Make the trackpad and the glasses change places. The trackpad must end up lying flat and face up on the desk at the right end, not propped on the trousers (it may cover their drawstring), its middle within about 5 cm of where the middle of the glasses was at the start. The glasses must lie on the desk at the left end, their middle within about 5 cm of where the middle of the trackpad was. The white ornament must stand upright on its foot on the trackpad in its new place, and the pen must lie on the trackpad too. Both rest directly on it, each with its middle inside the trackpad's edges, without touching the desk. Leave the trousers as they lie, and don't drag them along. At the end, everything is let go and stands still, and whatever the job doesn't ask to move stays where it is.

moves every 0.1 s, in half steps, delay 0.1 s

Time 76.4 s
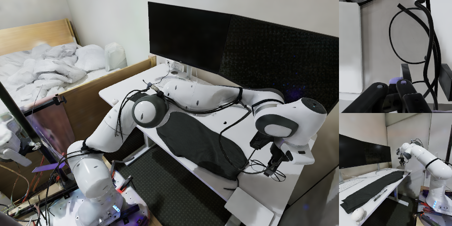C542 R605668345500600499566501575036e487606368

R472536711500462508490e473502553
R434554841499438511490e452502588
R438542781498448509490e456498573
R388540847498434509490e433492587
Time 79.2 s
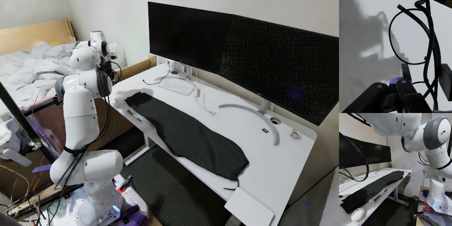C542 R394670520501600499407502537036e413602403

R485494498503492503490
R481494497503492503490
R476494496503492503490
R478494496502492501490
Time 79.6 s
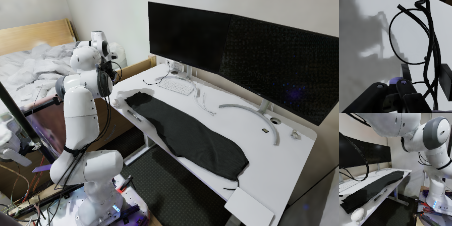C542 R394670521501600499407501537036e413602403

R488496493
R496500493
R502502493
R503502495
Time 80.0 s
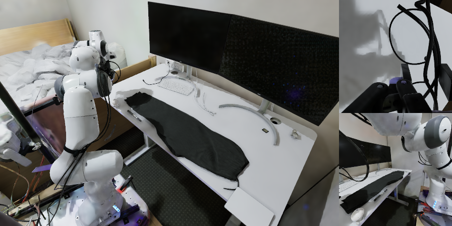C542 R392669520500600500406500534036e413601402

R503502497
hold
hold
R501524502
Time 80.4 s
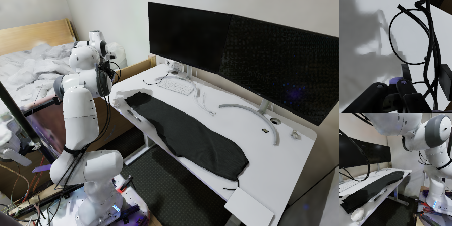C542 R392670520500600500406500534036e413600402

R501550502
R501570502
R502582499
R501584502
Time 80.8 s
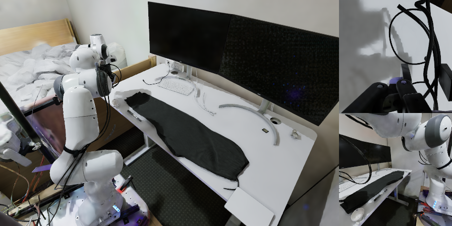C542 R392678520500600500406500534036e413600402

R501586502
R500578506
R500572508
R498558509
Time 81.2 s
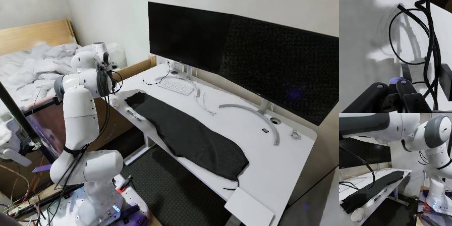C542 R392689519500600500406500534036e413601402

R499546511
R499530511
R499518513
R499510513
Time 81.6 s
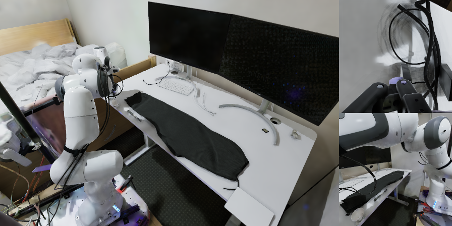C542 R392694518500600499406501534036e413602403

R499508513
R499508513500502500523
R499508513500502500523
R499508513500502500523
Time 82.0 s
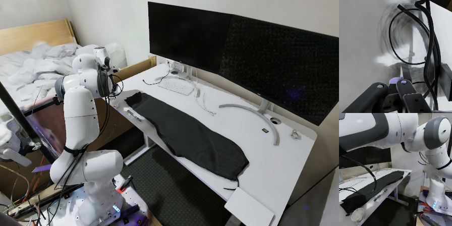C542 R392694518500600499406501534043e413602403

R499506513500502500516
R499504511502502499506
R500502508
R499500504
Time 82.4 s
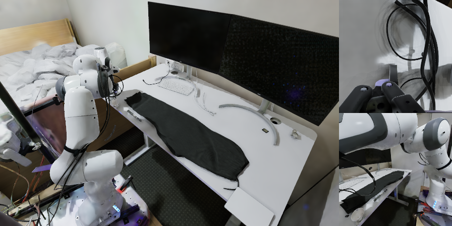C542 R392695520500600500406500534059e413603404

hold
hold
hold
hold
